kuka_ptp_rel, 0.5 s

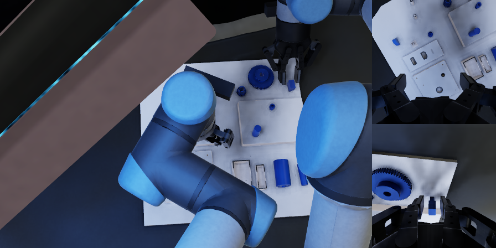R joints -197 -50 81 -90 -95 -8, 573 -310 34, -53 7 -85, -14 -99 0, 27. L joints -227 -81 114 -131 -89 -7, 464 -43 156, 12 -10 -99, -64 -77 0, 85. Camera 186 61 1058, 31 -9 -94, -29 -96 0

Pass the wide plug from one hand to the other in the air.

R: PTP_REL {A1 0.03, A2 0.13, A3 -0.11, A4 -0.02, A5 0.02, A6 0.02}
R: GRIP(23.9)
